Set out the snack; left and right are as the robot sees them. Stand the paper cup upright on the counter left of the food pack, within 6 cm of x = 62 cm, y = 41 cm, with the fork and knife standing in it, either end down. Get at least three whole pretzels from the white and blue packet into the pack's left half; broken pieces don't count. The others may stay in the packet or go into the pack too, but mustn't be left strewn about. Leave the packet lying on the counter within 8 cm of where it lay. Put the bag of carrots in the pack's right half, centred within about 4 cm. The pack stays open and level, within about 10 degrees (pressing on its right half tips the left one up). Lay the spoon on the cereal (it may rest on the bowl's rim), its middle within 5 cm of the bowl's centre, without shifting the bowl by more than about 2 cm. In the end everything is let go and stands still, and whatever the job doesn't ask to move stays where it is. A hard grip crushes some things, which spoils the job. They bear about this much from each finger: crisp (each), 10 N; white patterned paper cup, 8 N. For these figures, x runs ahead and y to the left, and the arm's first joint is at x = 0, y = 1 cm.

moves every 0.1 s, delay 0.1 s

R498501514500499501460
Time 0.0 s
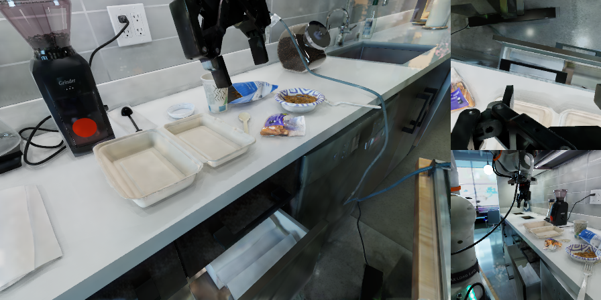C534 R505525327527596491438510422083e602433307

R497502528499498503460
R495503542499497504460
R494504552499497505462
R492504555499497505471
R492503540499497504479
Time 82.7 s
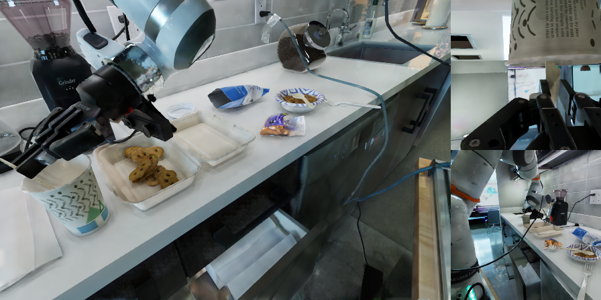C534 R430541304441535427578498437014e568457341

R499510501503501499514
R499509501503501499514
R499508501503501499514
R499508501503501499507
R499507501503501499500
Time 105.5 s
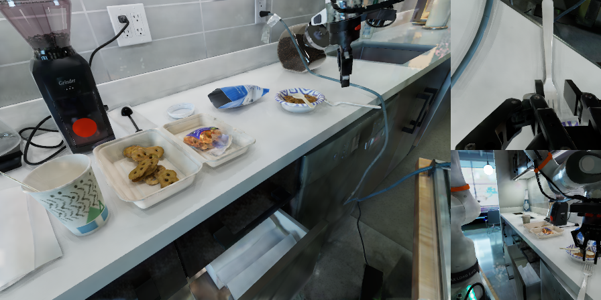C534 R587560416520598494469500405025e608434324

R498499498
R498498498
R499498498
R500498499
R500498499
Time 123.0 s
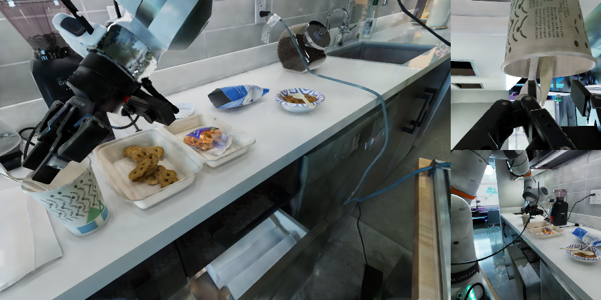C534 R432543305447554435577499436040e568451329

R515471518
R523459526
R528450529
R532446528
R531456520503500498500
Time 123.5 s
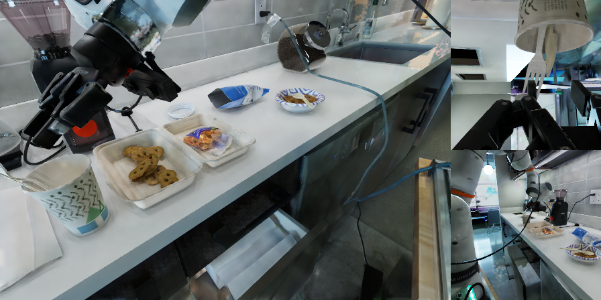C534 R434531312445551434577499436040e573447329

R530468513504500498500
R525485506504499497500
R521498501504499497500
R517505500504499496500
R516508500503499497500
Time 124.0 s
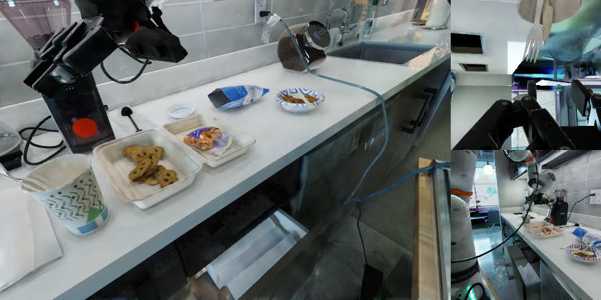C534 R438519317445551434577500436040e580443326

R515507500503499497500
R514506501503500497500
R512503501503500498500
R509500500
R505499500
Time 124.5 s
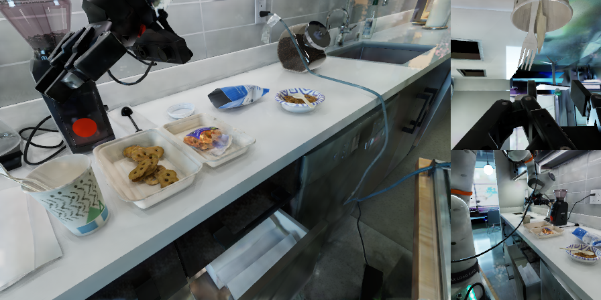C534 R441521317446553435577499436040e581442325

R502499499
hold
R498501500
R497501500
R497501501
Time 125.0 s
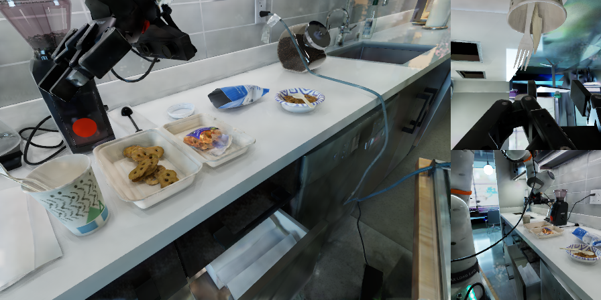C534 R443520317447555435577500436040e582441324

R497501501
R497501501
R496501500
R496501500
R497501500
R497501501
R497501501
R497500501
R497499500
R497499500
R497498500
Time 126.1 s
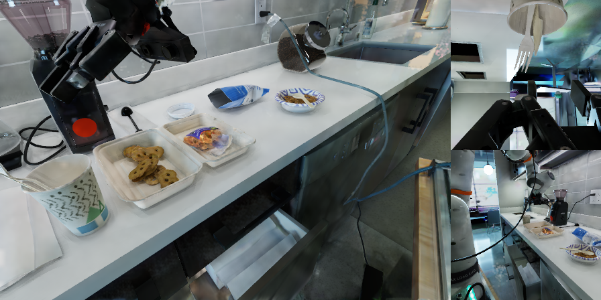C534 R442521317447555435577499436040e582441324

R498499500
hold
hold
hold
hold
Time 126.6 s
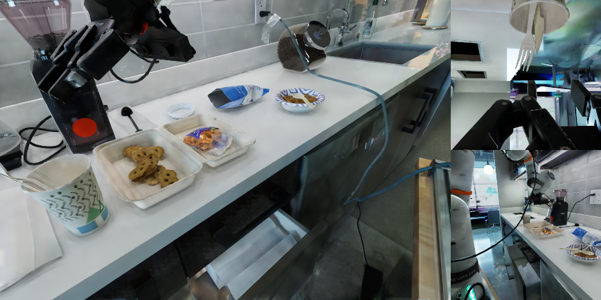C534 R442521317446554435577500436040e582441325

hold
hold
hold
hold
hold
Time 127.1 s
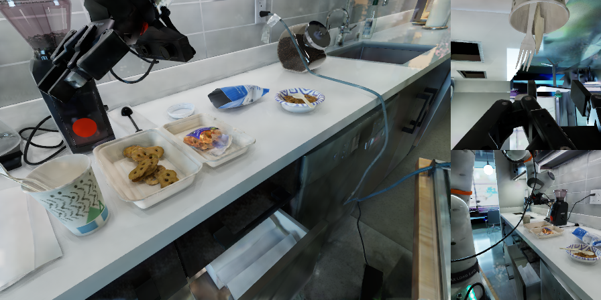C534 R442521317446554435577500436040e582441325

hold
hold
hold
hold
hold
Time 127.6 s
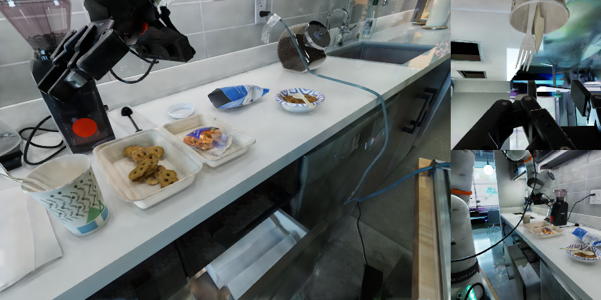C534 R442521317446554435577500436040e581441325

done
